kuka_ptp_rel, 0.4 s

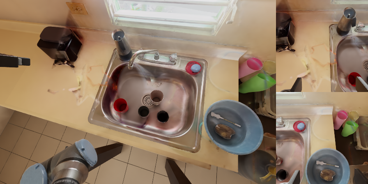R joints -73 -53 -112 -77 81 16, 375 -378 570, 49 -2 -87, -3 -100 1, 88. L joints -45 -52 -111 -85 71 41, 371 364 569, 49 1 -87, 0 -100 -1, 88. Camera 268 -69 823, 29 20 -94, 25 -96 -12

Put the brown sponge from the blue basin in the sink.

R: PTP_REL {A1 -5.68, A2 -2.33, A3 -4.78, A4 3.96, A5 6.41, A6 -17.61}
